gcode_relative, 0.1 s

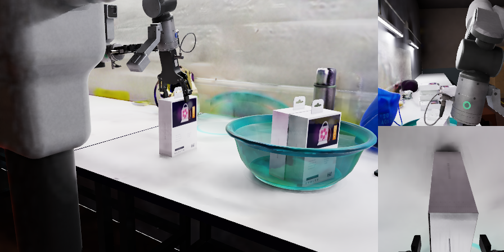R 402 -19 168, 26 0 -97, 2 100 0, 69. L 414 96 305, -3 -99 12, -100 2 0, 69. Camera -368 -654 333, 77 59 -25, 61 -80 0

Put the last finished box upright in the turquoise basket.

T1 G91 G1 X0.5 Y0.1 Z-1.7 A0.0 B0.0 C0.0 S70.2
T2 G91 G1 X0.0 Y0.0 Z0.0 A0.0 B0.0 C0.0 S69.7
